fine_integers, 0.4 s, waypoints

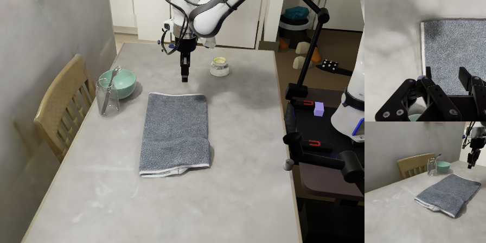R 605 -93 131, 0 0 -100, -10 100 0, 50. Camera 482 1018 862, 9 -75 -65, -99 -12 0
60467,-9338,13083,-1525,31372,45,5009

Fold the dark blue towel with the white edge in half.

63295,-12791,5233,-1698,31419,-4,5014
